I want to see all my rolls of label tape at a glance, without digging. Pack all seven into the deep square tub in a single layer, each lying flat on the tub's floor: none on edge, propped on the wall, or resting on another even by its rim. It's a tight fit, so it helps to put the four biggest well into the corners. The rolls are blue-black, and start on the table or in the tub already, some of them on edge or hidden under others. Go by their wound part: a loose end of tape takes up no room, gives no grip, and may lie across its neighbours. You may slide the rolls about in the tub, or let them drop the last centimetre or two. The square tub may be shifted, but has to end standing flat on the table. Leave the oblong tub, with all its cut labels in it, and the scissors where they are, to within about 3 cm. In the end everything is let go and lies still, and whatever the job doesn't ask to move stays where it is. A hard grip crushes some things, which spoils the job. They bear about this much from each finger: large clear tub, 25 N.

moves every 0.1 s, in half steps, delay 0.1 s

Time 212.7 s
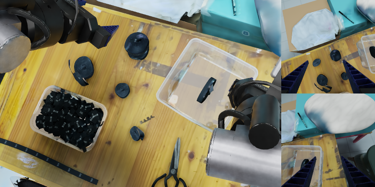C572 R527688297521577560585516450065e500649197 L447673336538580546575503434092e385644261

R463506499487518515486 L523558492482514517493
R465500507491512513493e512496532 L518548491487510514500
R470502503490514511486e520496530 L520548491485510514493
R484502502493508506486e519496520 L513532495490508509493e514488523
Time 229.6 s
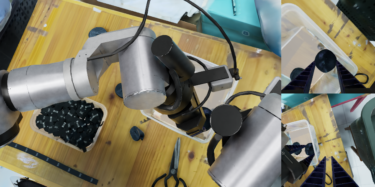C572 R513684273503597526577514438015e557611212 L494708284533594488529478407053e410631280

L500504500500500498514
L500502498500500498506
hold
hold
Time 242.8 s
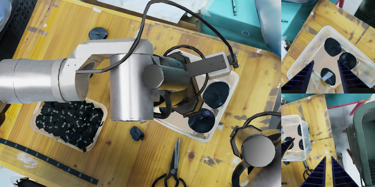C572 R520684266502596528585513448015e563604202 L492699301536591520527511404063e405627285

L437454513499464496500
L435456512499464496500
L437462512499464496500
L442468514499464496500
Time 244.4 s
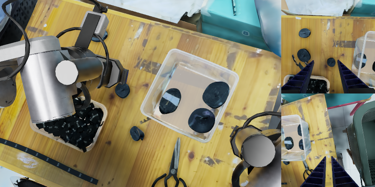C572 R520684266502596528585513448015e563604202 L445692314510591540596503471063e376631278

L451520510498478499500
L453518512500478498500
L456518513500474498500
L455518511498476500500
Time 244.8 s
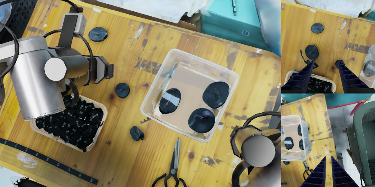C572 R520684266502596528585513448015e563604202 L435697316504591540599501489063e370631275

L475510508500486500500
L479508505500490500500
L479508505500488498500
L477508506500488500500
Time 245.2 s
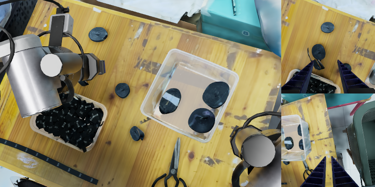C572 R520684266502596528585513448015e563604202 L429699317500592540600500500063e368631273

L481506507500490500500e491492504
L485506506500492500500e491490506
L486506503500494500500
L488506501500494500500
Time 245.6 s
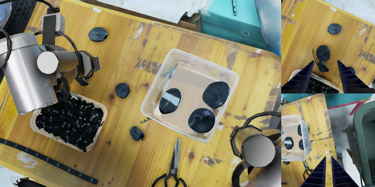C572 R520684266502596528585513448015e563604202 L426700319497592540600500507063e366630273

L486504503500494500500
L489504505500494500500
L493502504
hold
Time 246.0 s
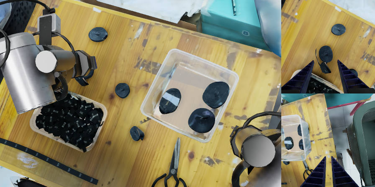C572 R520684266502596528585513448015e563604202 L424701319496592539599500511063e366630272

hold
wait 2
L499518502
L500532506
L499536502
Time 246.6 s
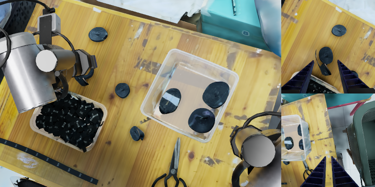C572 R520684266502596528585513448015e563604202 L423703320496592539599500511063e366630272

L499526502
L499522502
L499518502
L500516500
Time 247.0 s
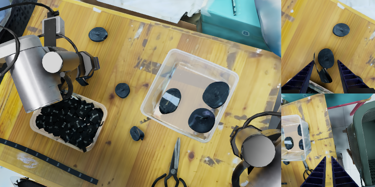C572 R520684266502596528585513448015e563604202 L423708321496592539599500512063e367632271

L500514502
L500514502
L500514502
L502508500
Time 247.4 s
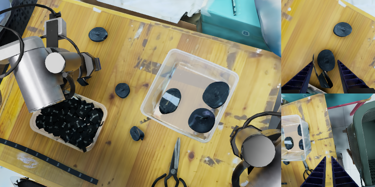C572 R520684266502596528585513448015e563604202 L423711321495592539599500512063e368632271

L501504498
L502506500
L502504500500500500475
L500502498500500500475
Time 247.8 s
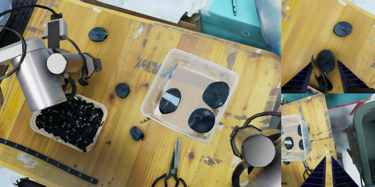C572 R520684266502596528585513448015e563604202 L423712322495592539599500512057e368633271

L500500498500500500486
L502500500500500500494
L502500500500500500494
L502500500500502500494
L502500500500502500504
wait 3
L519466495500498498500
L539434490
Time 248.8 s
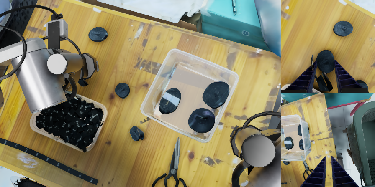C572 R520684266502596528585513448015e563604202 L423712321495592539599500512045e369633271

L567426488503494495500
L582436482502492493500
L589442478502494493500
L587444478502494493500
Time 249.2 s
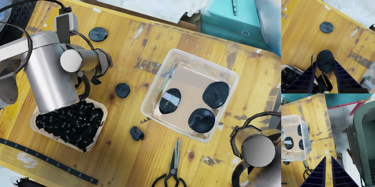C572 R520684266502596528585513448015e563604202 L437698317496592539599497516045e377634274

L580458480501494496500
L570468483501494496500
L556478486
L558484486500496498500e554488518
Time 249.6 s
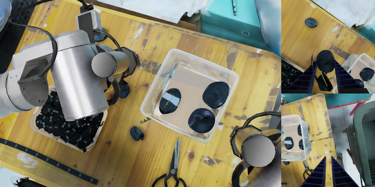C572 R520684266502596528585513448015e563604202 L453690313498592540598493520045e392635277

L562490485501494498500e558486517
L558492486501496498500
L558500484500494498500
L560504485500494500500
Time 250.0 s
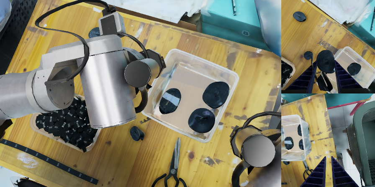C572 R520684266502596528585513448015e563604202 L466688310499592540597490524045e403633279

L558506484502496500500e552478512
L531504492e526474522
L524502498502498500500
L528504497
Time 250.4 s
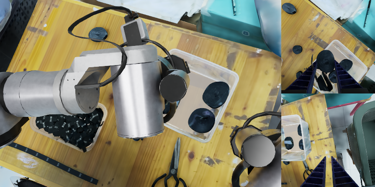C572 R520684266502596528585513448015e563604202 L476689307499591541596489526045e412630280

L531504492
L521504495e521474518
L517502496500496500500e516470523
L511500503
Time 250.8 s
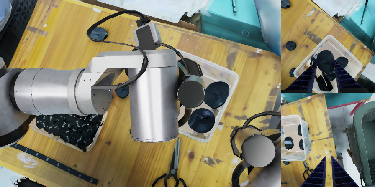C572 R520684266502596528585513448015e563604202 L482690305500592540595488528045e417628281

L512502499
L512502497
L512500497e509474518
L512502497500498498500e510468522
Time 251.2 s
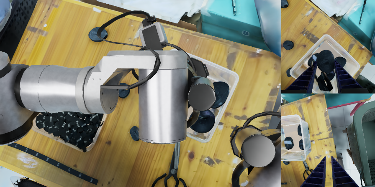C572 R520684266502596528585513448015e563604202 L484690304499592540595489528045e420625282

L506498507
hold
hold
hold
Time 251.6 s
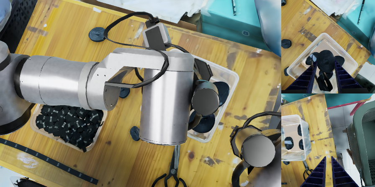C572 R520684266502596528585513448015e563604202 L486690304500591540595488528045e421622284

hold
L495528514
L494552524
L489550523
L492542518
L495538514e504498501
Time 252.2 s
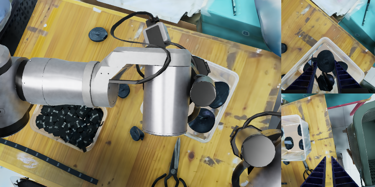C572 R520684266502596528585513448015e563604202 L485698308500591540595487529045e420623284

L495536512500498502500e504496501
L495526514
L498522507
L499518502
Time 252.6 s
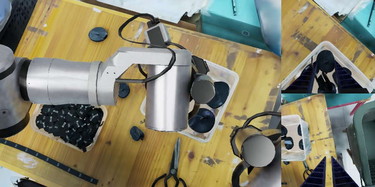C572 R520684266502596528585513448015e563604202 L484705311499591541595488530045e421623283

L500516498
L500514498
L500514498
L500514500
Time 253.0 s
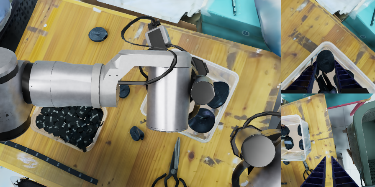C572 R520684266502596528585513448015e563604202 L484708311499591541595488530045e421624282

L501510498e505492505
L500506498e504490507
L499504504
L499504502500500500514
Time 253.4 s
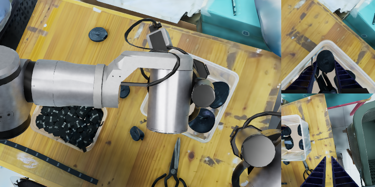C572 R520684266502596528585513448015e563604202 L484709311499591541595488529045e422623282

L500502500500500500506
hold
hold
hold
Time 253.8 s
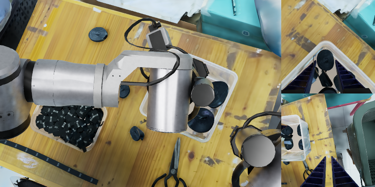C572 R520684266502596528585513448015e563604202 L484710311499591541595488530051e422623283

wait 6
L492460485498506500500
L485420471497514503500
L480406453497522503500
L475414440495528503500
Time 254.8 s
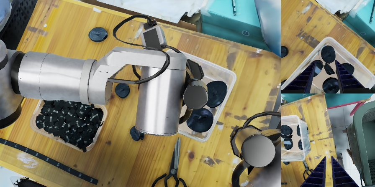C572 R520684266502596528585513448015e563604202 L481700307499592539597491524051e417621287

L467438440493528504500
L465456449494524501500
L464470453497518503500
L459482452497516503494e474478519
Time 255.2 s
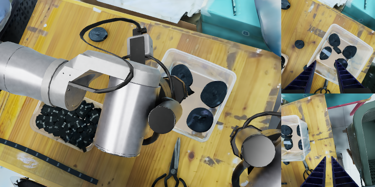C572 R520684266502596528585513448015e563604202 L474689296503594535600494507051e409617292

L453494450495516503494e470476520
L449496453497518503500
L469496466499512502500
L470514468497514503500
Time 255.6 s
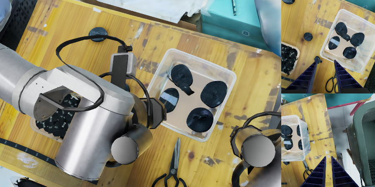C572 R520684266502596528585513448015e563604202 L465687286505595532600496496046e403614294

L465526465497516503500e482486509
L460528465495516505500e484484510
L476526479497514503500
L489530488498510500500
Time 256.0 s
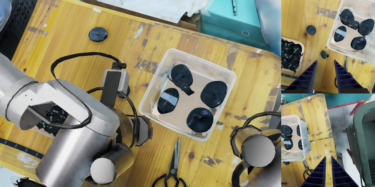C572 R520684266502596528585513448015e563604202 L458692280506595529599498485046e400613295

L492530492499508502500
L492524494
L497518495498504500500
L497514495e503494503
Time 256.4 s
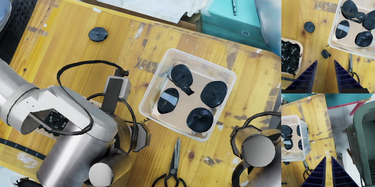C572 R520684266502596528585513448015e563604202 L457697278506596528598499480046e399615294

L496512499500504502500e505494503
L496512501
L498512499500502500500
L497512497498504500500
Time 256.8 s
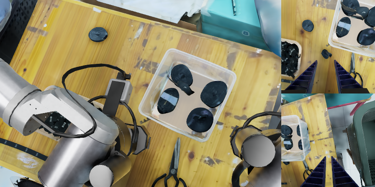C572 R520684266502596528585513448015e563604202 L456700278506596528598500478046e399615295

L497508497
L498504500
hold
hold
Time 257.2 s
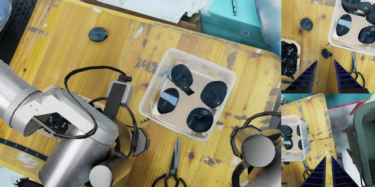C572 R520684266502596528585513448015e563604202 L456701277506596527597500476046e399615294

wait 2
L499518502
L499532504
L495534503
L499524502
L499518502
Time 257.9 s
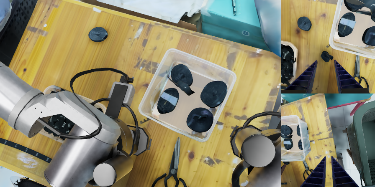C572 R520684266502596528585513448015e563604202 L456707278507596527597500476046e399617293

L500516502
L500516502
L500514500
L500512502
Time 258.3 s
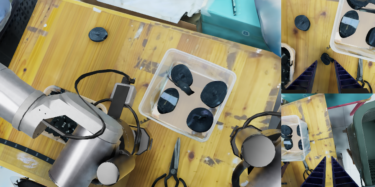C572 R520684266502596528585513448015e563604202 L456710279507596527597500477046e399618292

L500512502
L500510500
L500508498
L500504500500500500470
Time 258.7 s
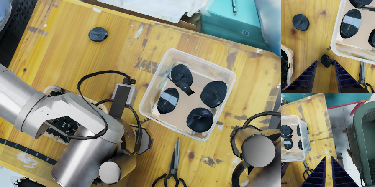C572 R520684266502596528585513448015e563604202 L456712279506596527597500477046e399619292

L500500500500500500470
L502500500500500500483
L502500500500500500493
L500500500500500500493
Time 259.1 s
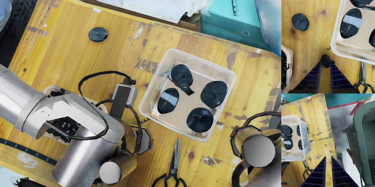C572 R520684266502596528585513448015e563604202 L456713279506596527597500477023e399620292

L500500500500500500494
L500500500500500500504
L500500500500500500490
hold
L500500500500500500504
L502454501500506500500
L505410503500512500500
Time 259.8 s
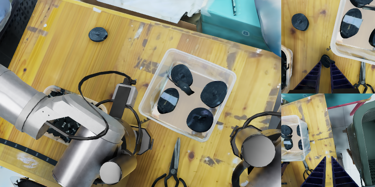C572 R520684266502596528585513448015e563604202 L455711279506596527597501476023e399618292

L516392508501522498500
L519396510500528498500
L534424522501526498500e502462516
L552450536501522498500e513478509
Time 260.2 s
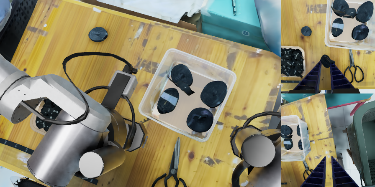C572 R520684266502596528585513448015e563604202 L458692280510596525592500460023e398608298

L535476526500510500500
L543490531501508498500
L552504535500514500500
L561504545502514500500
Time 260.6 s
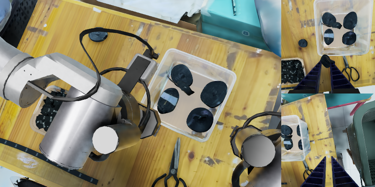C572 R520684266502596528585513448015e563604202 L467688286513596524586500450023e402605299

L561504545500512500500
L561504545500512498500
L556502544501510498500
L535502526
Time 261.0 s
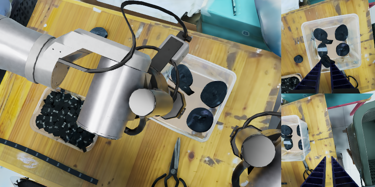C572 R520684266502596528585513448015e563604202 L479689295516596522581500441023e409604298

L530500521500506500500e519508493
L530502521500508500500e518510491
L528502520500504500500
L522502515
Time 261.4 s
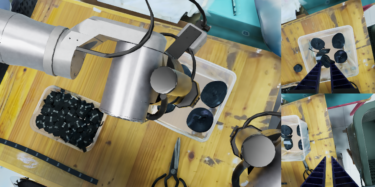C572 R520684266502596528585513448015e563604202 L485690299517596522577500436023e413605297

L520498514500502498500
L517498510500504498500
L515500509
L512500507
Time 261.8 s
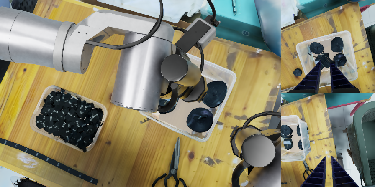C572 R520684266502596528585513448015e563604202 L489690301518596521576500434023e416605296

L512500507500502500500
L514498507
L512498507
L505498505
